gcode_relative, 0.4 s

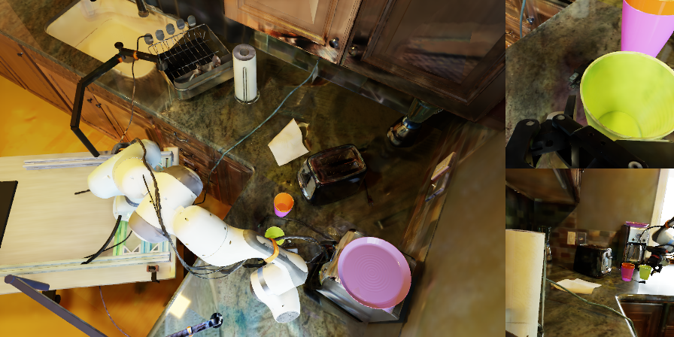R 504 -203 45, 1 85 -53, 100 -2 -1, 88. Camera 375 -519 1281, 5 45 -89, 100 -7 2

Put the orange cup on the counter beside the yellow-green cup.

G91 G1 X-0.1 Y-40.1 Z63.1 A-0.6 B0.0 C0.3 S87.4
